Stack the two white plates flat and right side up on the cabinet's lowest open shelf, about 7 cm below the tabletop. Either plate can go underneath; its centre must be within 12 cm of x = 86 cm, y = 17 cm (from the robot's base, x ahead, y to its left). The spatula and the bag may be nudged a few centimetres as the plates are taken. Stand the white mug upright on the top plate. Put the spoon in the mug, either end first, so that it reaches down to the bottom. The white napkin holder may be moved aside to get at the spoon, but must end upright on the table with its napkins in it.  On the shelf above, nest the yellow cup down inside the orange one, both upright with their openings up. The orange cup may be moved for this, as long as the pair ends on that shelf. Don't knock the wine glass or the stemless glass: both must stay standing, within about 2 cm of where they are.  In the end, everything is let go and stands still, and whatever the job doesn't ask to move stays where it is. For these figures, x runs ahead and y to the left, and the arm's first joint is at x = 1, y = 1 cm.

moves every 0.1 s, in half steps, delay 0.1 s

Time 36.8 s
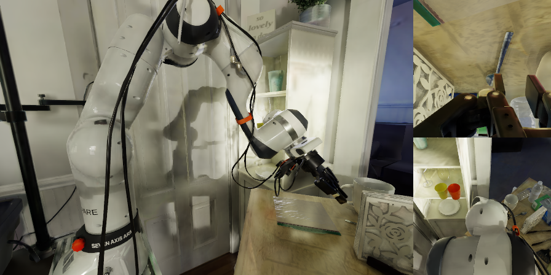C511 R605577370551573454567500575027e487456369

hold
hold
R498496500
R498496500
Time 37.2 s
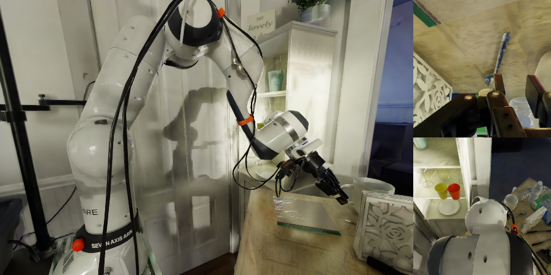C511 R606577370551573454567500575027e488457369

R496498500
R496498500
R496498500
R496498500
R496498500
R496498500
R496498500
R496498500
R496498500
R496498500
R496498500
R503516492496500496500
R510532485491498489500
R517550478486500484500
R521560478484500482500
R524562483484500484500
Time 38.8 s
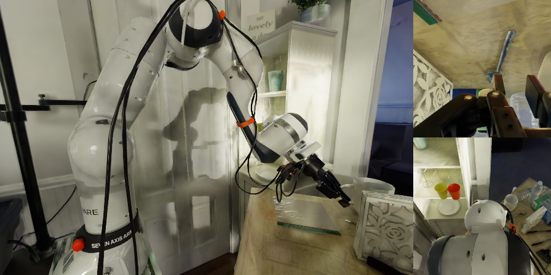C511 R606581367555568451566500575027e489459371

R527548491487500487500
R533536494489500489500
R535526494491500489500
R533522492491500489500
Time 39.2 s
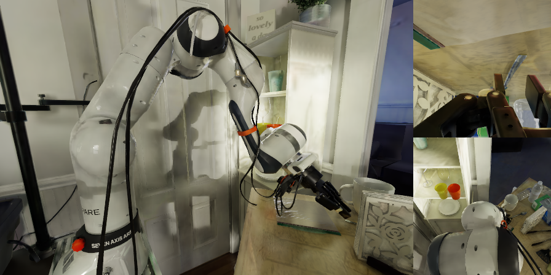C511 R607587365558564449566500575027e492464375

R531520491491500491500
R527518493493500493500
R527518495493502493500
R527518495495502493500
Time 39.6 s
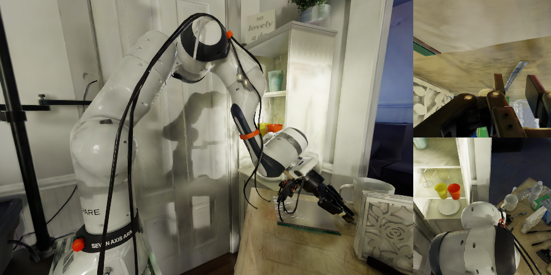C511 R608589364559562448566500575027e493466376

R527518495494500495500
R525516497494500495500
R522512498494500495500
R520510498494500495500
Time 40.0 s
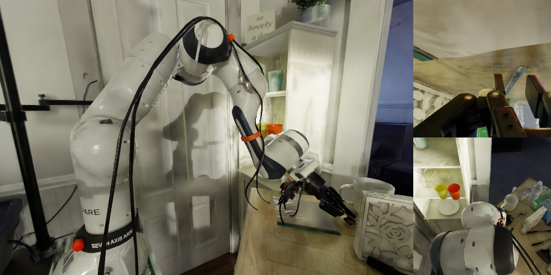C511 R609591364560561448566500575027e494467377

R520508498494500495500
R518508498496500496500
R518506500496500496500
R516506500
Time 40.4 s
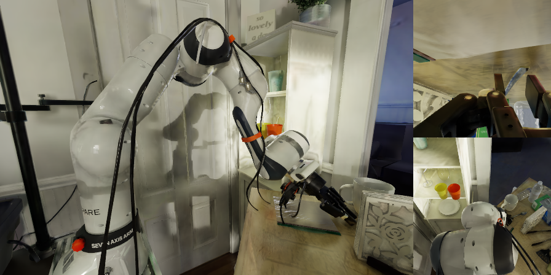C511 R610591364560561448566500575027e495468378

R512506501
R506502501
hold
hold
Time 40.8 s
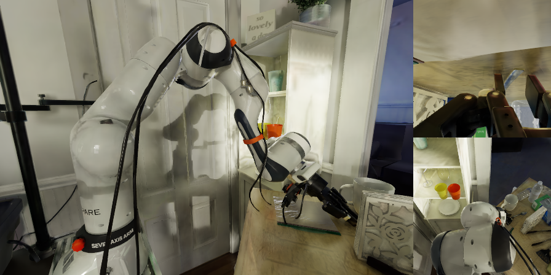C511 R612592364561559447566500575027e496470379

R496500498
R496500498
R496500498
R496500498
R496500498
R496500498
R496500498
R496500498
R496500498
R496500498
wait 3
R496500500500500500473
R496500500500500500473
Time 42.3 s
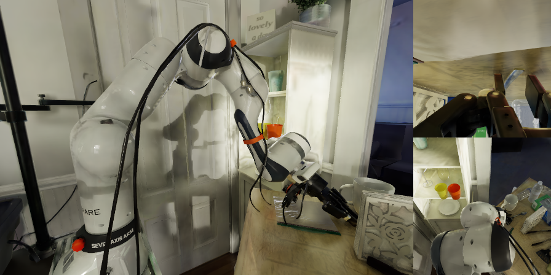C511 R612592364561559447566500575026e496470379

R496500500500500500476
R498500504502500502486
R497500506502500502493
R497500506502500502493
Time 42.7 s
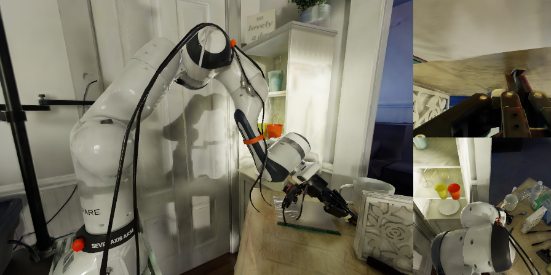C511 R612592363561558446566500575007e495469378

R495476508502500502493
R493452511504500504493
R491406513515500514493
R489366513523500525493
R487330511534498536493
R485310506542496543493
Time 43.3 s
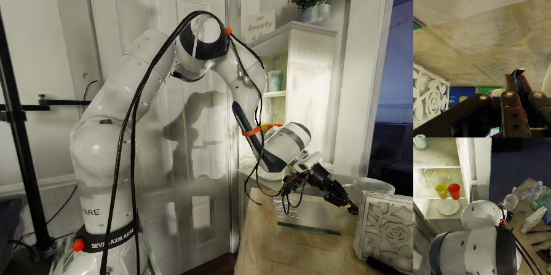C511 R612581365556565449567500574007e491463374

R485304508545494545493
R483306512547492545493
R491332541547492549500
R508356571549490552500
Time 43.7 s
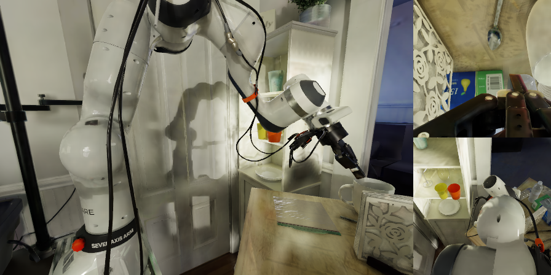C511 R611552366540585466568497573000e482450359

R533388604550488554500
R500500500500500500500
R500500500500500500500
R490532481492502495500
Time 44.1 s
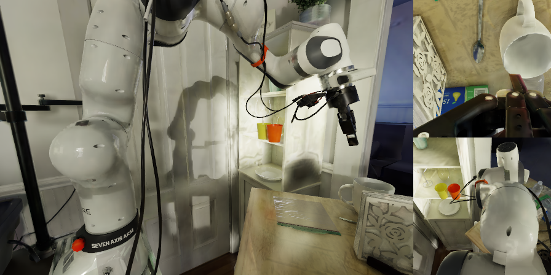C511 R610534374524596483568496573000e479447356

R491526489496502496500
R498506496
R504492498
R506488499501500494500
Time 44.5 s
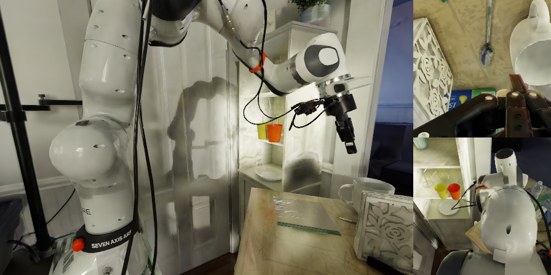C511 R608539372523595480568499573000e479447356

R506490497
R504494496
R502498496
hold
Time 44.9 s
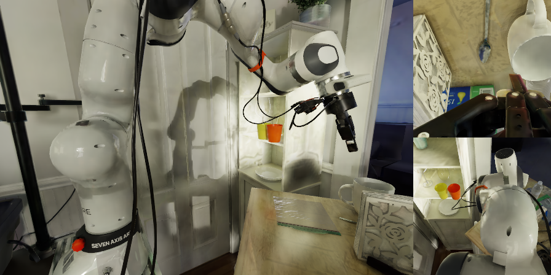C511 R608537372525595480568497573000e478447356

hold
hold
hold
hold
R500530500493500493514
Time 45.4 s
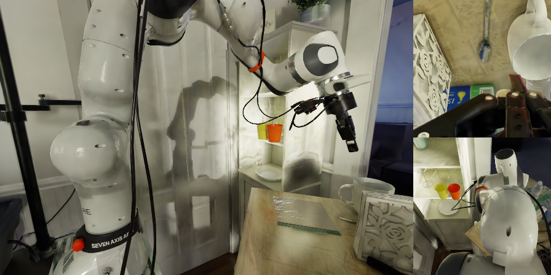C511 R608538372526595480568497573000e478447356

R498560500487502487505
R490612501476502477511
R486650500469504472500
R484674502465504470515
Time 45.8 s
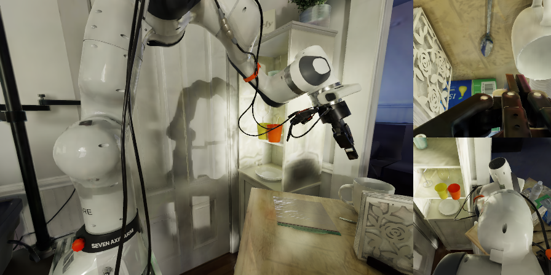C511 R608545371534590472569497573010e479447358

R488684503465504468508
R496658502471504471512
R504628498477504475500
R514574498486504482500
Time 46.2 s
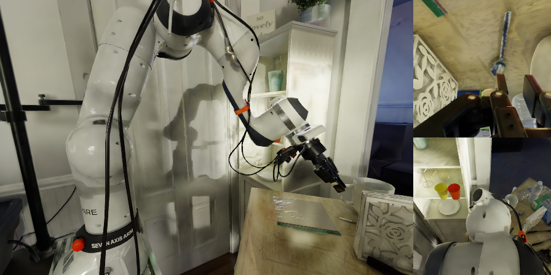C511 R603571371546577456569499572024e484453366

R523532496491502489500
R526504497495500493500
R528492497
R528492497
